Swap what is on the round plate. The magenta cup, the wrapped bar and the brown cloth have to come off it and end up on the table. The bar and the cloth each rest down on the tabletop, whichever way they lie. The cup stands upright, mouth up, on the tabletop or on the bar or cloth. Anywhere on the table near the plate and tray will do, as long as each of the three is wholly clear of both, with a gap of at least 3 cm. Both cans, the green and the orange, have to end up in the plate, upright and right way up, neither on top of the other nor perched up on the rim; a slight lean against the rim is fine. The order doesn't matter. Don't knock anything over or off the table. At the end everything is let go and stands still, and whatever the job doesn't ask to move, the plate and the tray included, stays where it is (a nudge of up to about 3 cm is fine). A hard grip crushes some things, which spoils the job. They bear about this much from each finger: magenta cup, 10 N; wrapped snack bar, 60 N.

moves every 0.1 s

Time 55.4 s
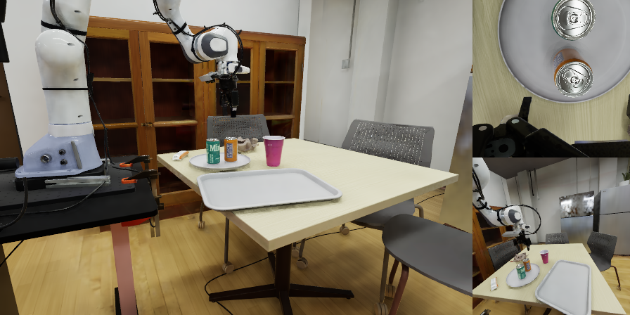C515 R493536536503600499458502591087e409409476

R480480493501499503500
R484491496500499504500
R487494498500499504500
R489493499501499504500
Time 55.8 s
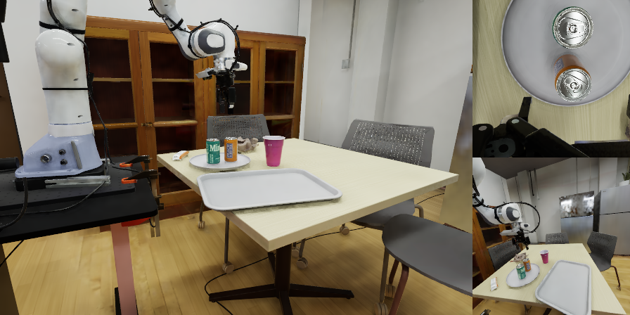C515 R490532535502600499458502591087e406407474

R491492500501498503500
R494492498
R497494497
R499497498
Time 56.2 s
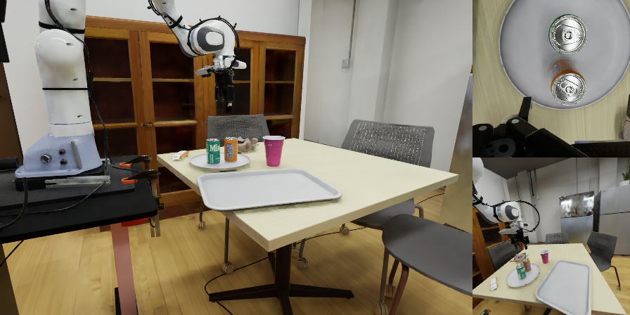C515 R488530535500600500457500590087e405406473

hold
hold
hold
hold
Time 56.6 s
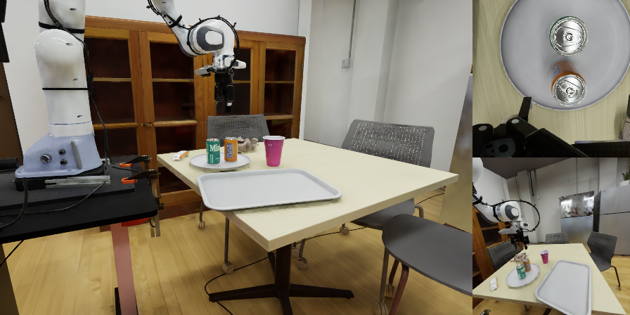C515 R487530534500600500456500590087e404406472

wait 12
R502500501
R502500501
R502499501
R502500501
hold
hold
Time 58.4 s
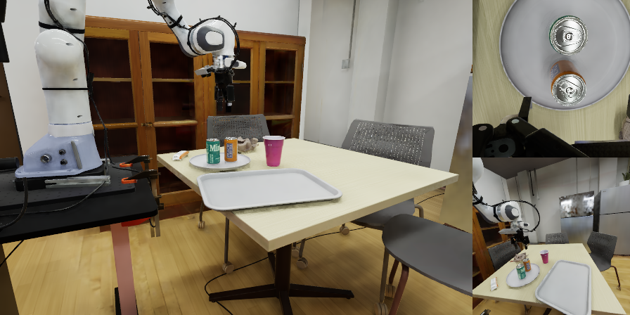C515 R488530534500600500456500590087e405406473

hold
hold
hold
hold
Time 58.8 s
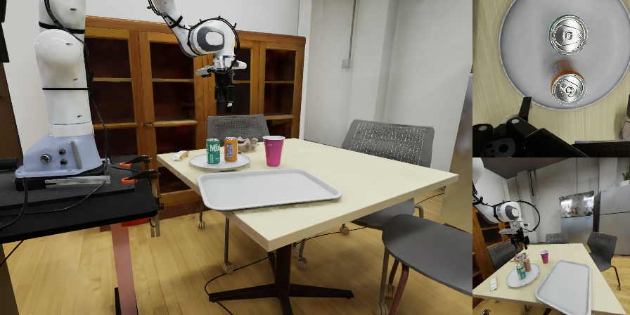C515 R488531535500600500456500590087e405406473

hold
hold
hold
hold
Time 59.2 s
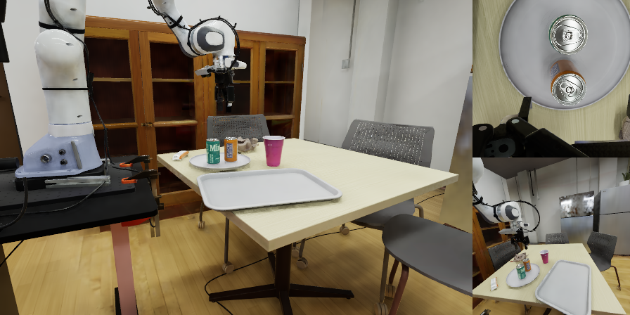C515 R488531535500600500456500590087e405406473

done
